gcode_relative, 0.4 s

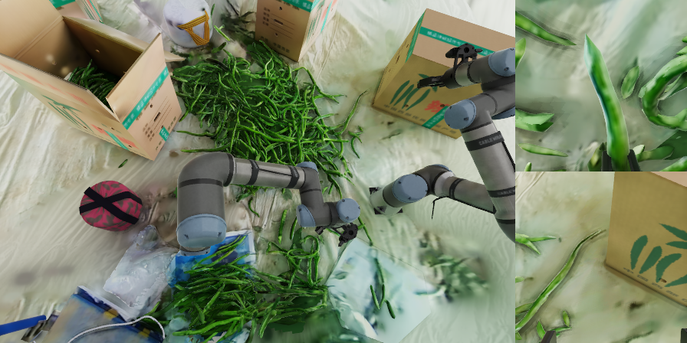R 368 -517 401, 47 -1 -88, 0 -100 1, 87. L -112 -86 105, 0 0 -100, -65 76 -1, 14. Camera -261 245 1196, 35 -6 -93, -7 -100 4

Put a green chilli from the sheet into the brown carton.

T2 G91 G1 X23.2 Y21.3 Z50.5 A-0.2 B0.6 C5.3 S13.5
